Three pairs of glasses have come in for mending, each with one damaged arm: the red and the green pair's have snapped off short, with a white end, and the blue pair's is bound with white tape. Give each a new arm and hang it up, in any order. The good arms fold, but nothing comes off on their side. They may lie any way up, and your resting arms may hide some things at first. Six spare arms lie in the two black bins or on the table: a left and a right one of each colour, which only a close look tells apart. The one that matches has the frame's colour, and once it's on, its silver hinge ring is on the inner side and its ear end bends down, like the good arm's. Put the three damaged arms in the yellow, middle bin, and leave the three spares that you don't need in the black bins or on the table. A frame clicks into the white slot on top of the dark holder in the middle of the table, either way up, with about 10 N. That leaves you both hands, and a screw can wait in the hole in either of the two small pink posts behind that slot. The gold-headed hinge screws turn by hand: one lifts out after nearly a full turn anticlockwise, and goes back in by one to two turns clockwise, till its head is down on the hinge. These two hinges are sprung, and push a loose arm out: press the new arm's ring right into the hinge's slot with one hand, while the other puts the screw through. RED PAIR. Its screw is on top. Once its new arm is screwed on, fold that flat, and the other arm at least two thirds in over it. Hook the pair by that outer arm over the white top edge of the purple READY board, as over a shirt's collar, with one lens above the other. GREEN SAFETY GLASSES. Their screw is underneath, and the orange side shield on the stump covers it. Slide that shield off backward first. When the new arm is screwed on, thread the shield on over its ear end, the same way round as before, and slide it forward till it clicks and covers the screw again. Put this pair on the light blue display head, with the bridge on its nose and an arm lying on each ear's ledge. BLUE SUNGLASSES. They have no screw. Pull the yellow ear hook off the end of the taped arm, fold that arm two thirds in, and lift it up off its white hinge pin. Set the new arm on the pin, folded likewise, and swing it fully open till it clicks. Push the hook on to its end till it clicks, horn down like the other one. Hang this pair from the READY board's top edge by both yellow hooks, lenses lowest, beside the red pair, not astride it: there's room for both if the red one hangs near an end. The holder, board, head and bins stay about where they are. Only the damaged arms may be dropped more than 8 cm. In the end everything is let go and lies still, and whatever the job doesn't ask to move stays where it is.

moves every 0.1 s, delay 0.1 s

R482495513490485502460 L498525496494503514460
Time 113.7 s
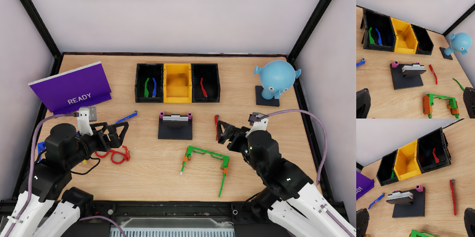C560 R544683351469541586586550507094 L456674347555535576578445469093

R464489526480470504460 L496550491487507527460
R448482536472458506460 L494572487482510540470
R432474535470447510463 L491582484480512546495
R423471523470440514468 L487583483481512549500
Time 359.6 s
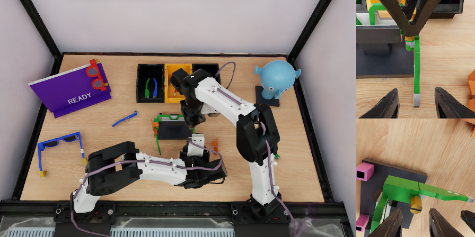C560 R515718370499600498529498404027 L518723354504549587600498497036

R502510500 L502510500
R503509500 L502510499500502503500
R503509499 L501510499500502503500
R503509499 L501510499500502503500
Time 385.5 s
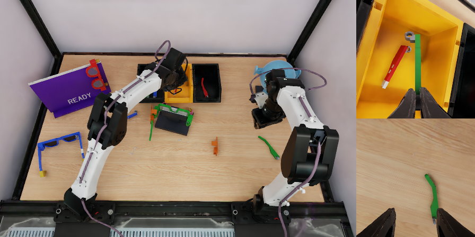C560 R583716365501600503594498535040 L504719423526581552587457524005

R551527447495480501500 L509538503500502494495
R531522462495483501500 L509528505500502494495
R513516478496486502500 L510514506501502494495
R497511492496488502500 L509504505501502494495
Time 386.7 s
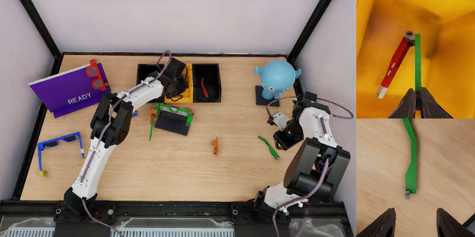C560 R599722350502600501586498551040 L507730423531581551585453524005

R498501498 L500498501
R499499498 L500498501
L500498501
L500498501
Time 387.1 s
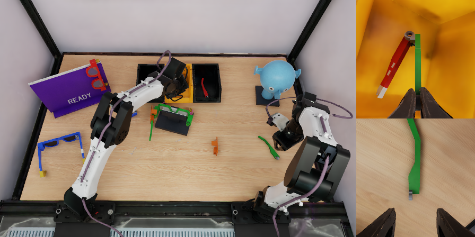C560 R599723350500600500586500552040 L507730423531580551585453524005

L500498501
L500498501
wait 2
L501498500
hold
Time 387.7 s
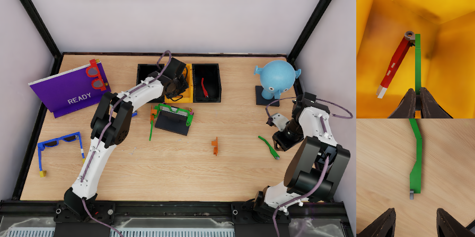C560 R599723349500600499586500551040 L507730423531580551585453524005

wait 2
R501504501 L500499500500500500519
R501509501 L500499500500500500519
R501514501 L500499500500500500517
R501518502
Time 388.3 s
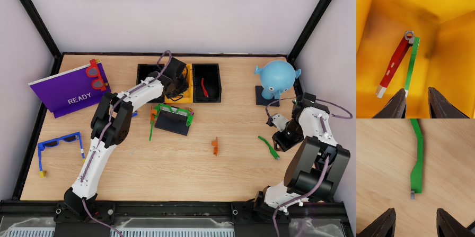C560 R598724349500600498586501551040 L507730423531580551585452524023

R502519504 L499482500
R503520506 L499465500
R503515506 L497447493504512503500
R503510506 L494438485506524505500
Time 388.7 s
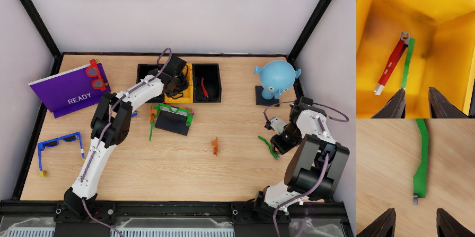C560 R598728348499600497586502551040 L508726423531580550585452523023

R503506506 L488437473509541510500
R503505505 L483430469512553512500
R502505504 L481437467515559513500
R502505503 L482450463515562513500
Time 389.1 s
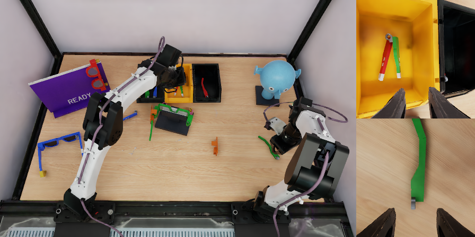C560 R598729349500600499586501551040 L506711418541581543591458492023

R501504502 L486464460515565514500
R501503502 L489471457515567514500
L488476456515568513533
L486482456514568513533
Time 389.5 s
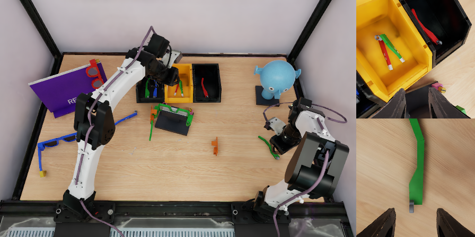C560 R599730349500600499586500551040 L501702410550582526575473440028

L484497456512567513521
L482512456510565515500
L480533453508566516500
L479541452508568517500
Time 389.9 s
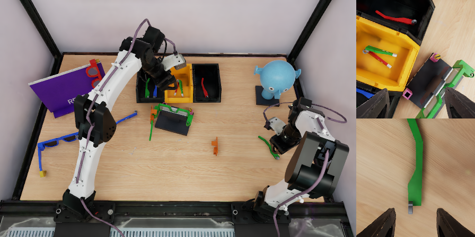C560 R599731349500600499586500551040 L498697401550586509530493405055

L486541460506556512500
L492542467504543509500
L494535477501527507500
L497523484500517504500
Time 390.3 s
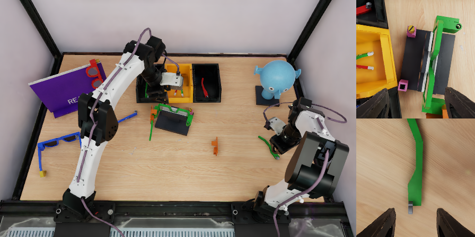C560 R599731349500600499586500551040 L493710391540591490481498402055

L500507492502510501500
L499506494500506501500
L498506493499504502500
L497506492499504502500
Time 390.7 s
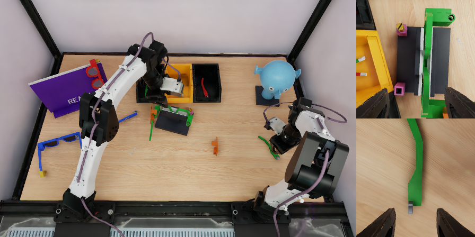C560 R599731349500600499586500551040 L494710391539591491475501403055

L497506492498503502500
L498504493
L500498497
L500497498
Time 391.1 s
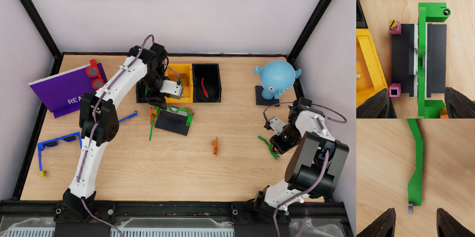C560 R599731349500600499586500551040 L493712390538592488472499404055

L500497498
L499497498
L499497499
L499497499
L500497499
L500497500
L500497500
L500497501
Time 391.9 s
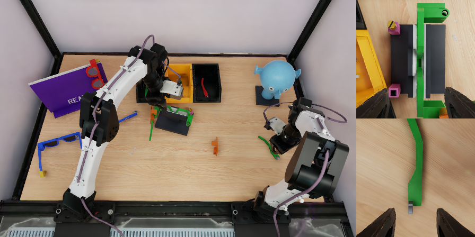C560 R599731349500600499586500551040 L493712390537592488471499404055

L500497501
L500497501
L501497501
L501497501
L501497501
L501497501
L501497501
R500506500 L509508498502500499500
R500513500500501501500 L517519495503500499500
R500518500 L519527494
R499522499 L520532497
R499521501 L517533503
R499519503 L512534505502497499500
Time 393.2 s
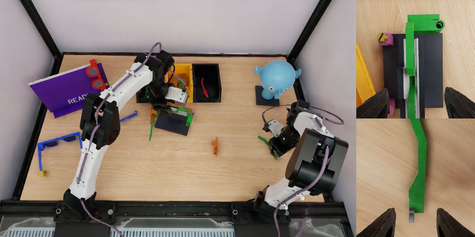C560 R598735349499600498586502551040 L498717386537592488469500405055

R499518503 L508528505
R499518503 L505522504
R499513502 L504513505
R500508502 L501512503
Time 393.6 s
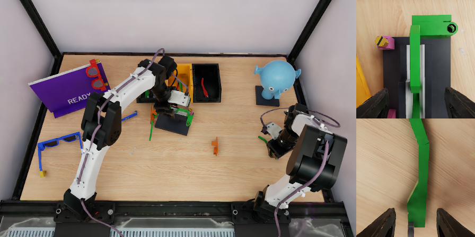C560 R598740349499600498586502551040 L500722387538592490470502404055

R500504502 L500513501
R499503501 L500513500
R498503500 L499512500
R498503499 L499510500
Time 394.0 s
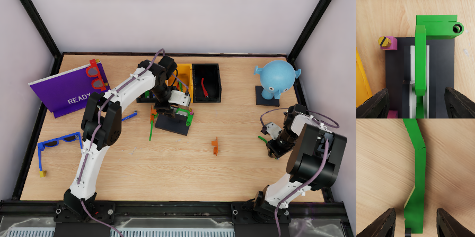C560 R599741350500600499586500551040 L501723387539592491471503404055

R498503499500501501460 L500508500498500501464
R498502499500500501460 L499507500498500501464
R499501500501500501477 L499506499498500501476
R499501499500500501484 L500506501499500500490
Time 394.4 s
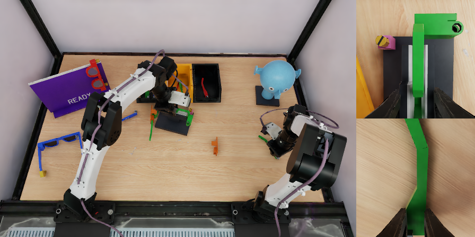C560 R599741350500600500586500550017 L501723387539592491472502404030

R498501498500500501484 L500506501499500500490
R498501499500500501484 L500506501499500500490
R498501499 L500506501
R498501499 L500506501
R498501499 L503500501500500499490
R498501499 L505494501501500497490
R498501499 L508488501501500495490
R498501499 L510482501502500493490
R498501499 L511482497502496493490
R498501499 L512482493502492492490
R498501499 L512482490501488492490
R498501499 L514483489501488492490
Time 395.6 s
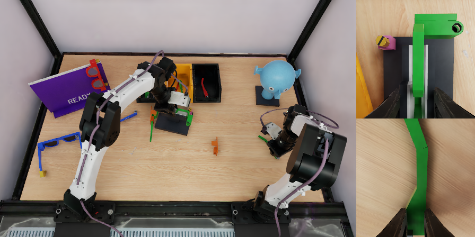C560 R599741350500600500586500550017 L500723386540592493476502403030

R498501499 L516483488501489493490
R498501499 L517483487501490493490
R498501499 L518484486501490494490
R498501499 L519484485501490494490
